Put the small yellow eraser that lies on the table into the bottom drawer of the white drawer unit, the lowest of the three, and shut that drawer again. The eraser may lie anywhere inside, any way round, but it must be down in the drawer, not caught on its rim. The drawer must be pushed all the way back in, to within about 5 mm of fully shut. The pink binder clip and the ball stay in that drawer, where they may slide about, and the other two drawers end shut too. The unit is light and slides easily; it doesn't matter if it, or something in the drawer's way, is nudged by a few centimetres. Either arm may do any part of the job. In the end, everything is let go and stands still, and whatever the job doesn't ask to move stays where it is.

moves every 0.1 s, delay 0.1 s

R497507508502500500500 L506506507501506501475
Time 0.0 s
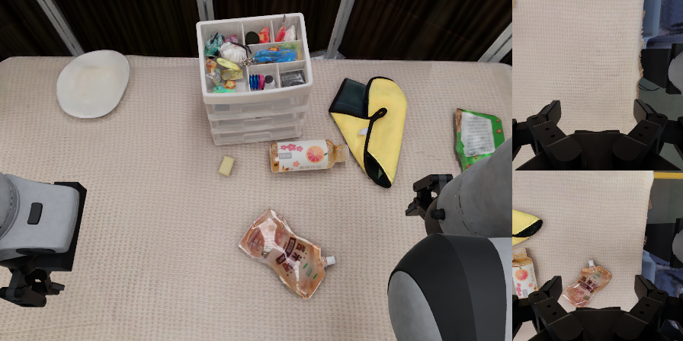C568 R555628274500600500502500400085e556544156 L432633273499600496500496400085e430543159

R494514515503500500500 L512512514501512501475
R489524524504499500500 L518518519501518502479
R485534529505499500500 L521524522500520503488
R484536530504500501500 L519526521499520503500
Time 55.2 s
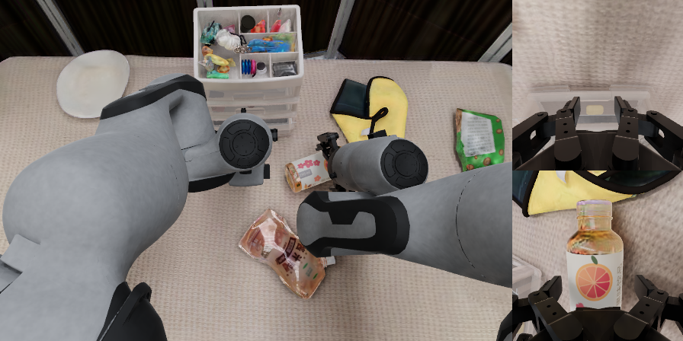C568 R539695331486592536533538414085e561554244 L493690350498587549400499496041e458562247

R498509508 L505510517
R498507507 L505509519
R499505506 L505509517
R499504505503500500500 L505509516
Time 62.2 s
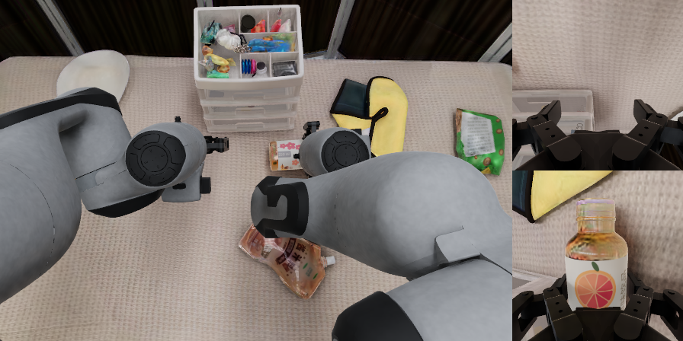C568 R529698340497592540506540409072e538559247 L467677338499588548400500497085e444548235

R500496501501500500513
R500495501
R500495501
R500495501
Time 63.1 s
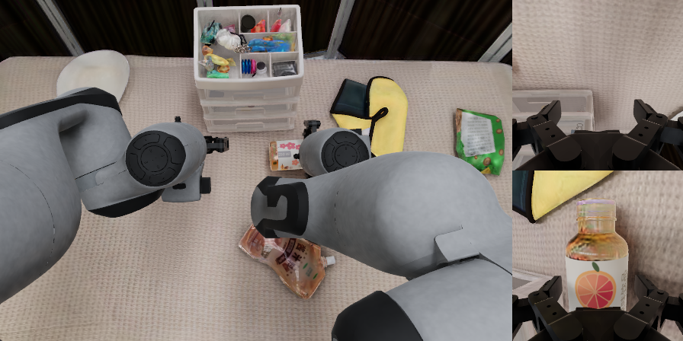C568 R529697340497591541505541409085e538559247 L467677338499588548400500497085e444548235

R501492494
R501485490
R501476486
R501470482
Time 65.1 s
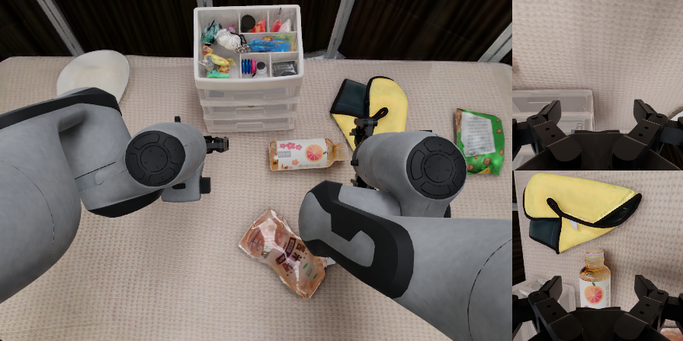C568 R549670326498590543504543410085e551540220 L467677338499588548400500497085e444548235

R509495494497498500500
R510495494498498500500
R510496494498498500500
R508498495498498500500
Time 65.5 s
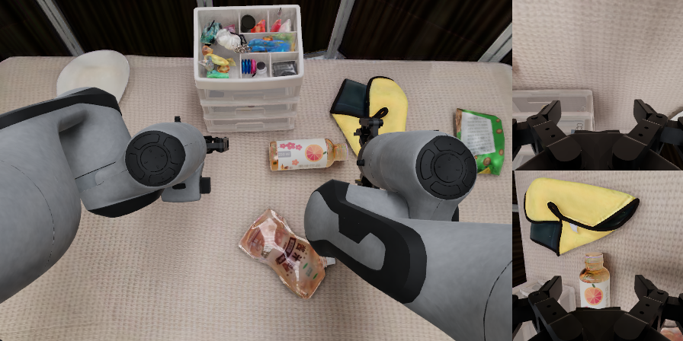C568 R551669326498590543504543410085e552540219 L467677338499588548400500497085e444548235

R506499496497498500500
R503500497497498500500
R502500497497498500500
R503500498
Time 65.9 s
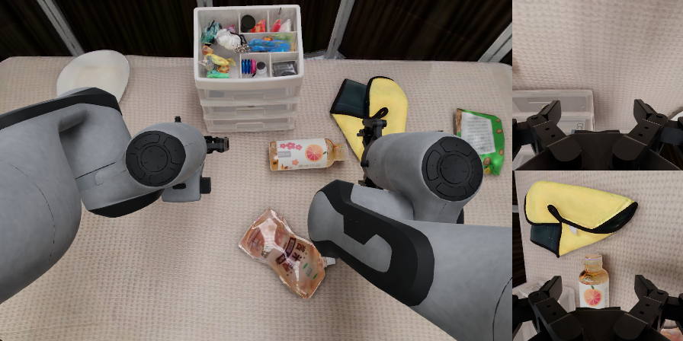C568 R552669325498591542504542409085e552539218 L467677338499588548400500497085e444548235

R503499499
R503499500
R502499501
R500499502
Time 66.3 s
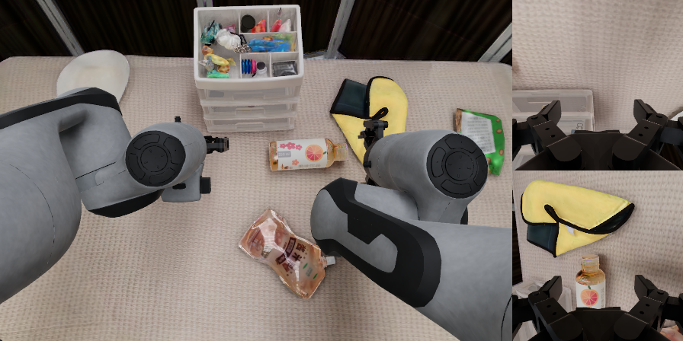C568 R553669324497591540506540409085e553539217 L467677338499588548400500497085e444548235

R500500502
R499500502
R500501502
R500501502
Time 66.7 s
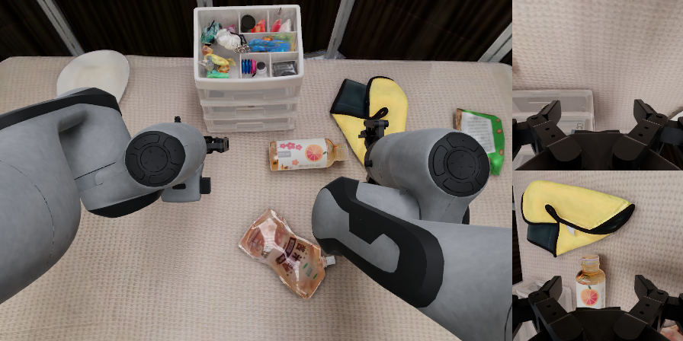C568 R553668325497592540506540409085e553539217 L467677338499588548400500497085e444548235

hold
hold
hold
R500502501
R500502501
R500502501
R500502501
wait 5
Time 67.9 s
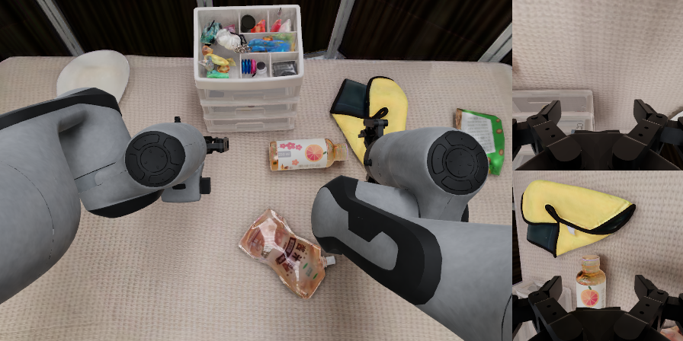C568 R553669325497592540506540409085e553539218 L467677338499588548400500497085e444548235

hold
hold
hold
hold
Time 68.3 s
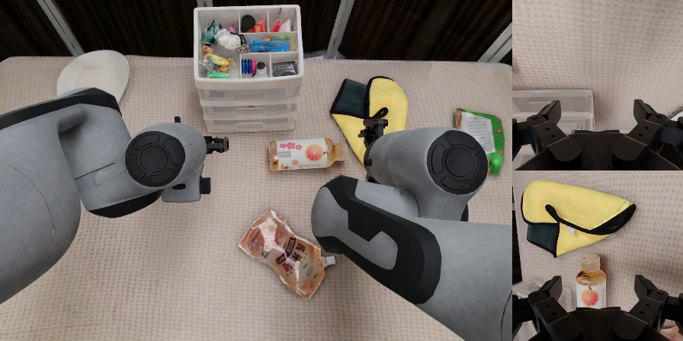C568 R553669325497592540506540409085e553539218 L467677338499588548400500497085e444548235

done
